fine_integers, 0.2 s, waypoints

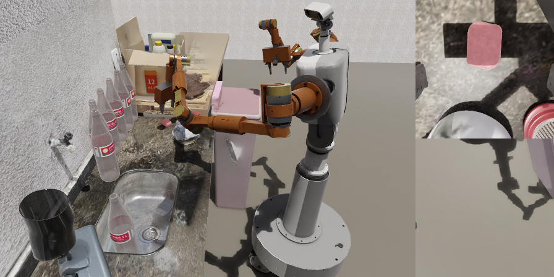R 377 -461 168, -23 4 -97, 97 1 -23, 84. L 773 149 110, 19 -4 -98, -16 -99 1, 69. Base. Head 36 38. Camera -71 1264 862, 39 -73 -56, -88 -48 0
37665,-46076,16808,-20761,-20816,2049,8398,77301,14923,11011,30951,-2449,3066,6851,0,0,0,6212,6608

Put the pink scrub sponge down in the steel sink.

37690,-46062,16812,-20759,-20821,2050,8398,77654,14928,10040,30847,-2826,3038,6906,0,0,3,6189,6607
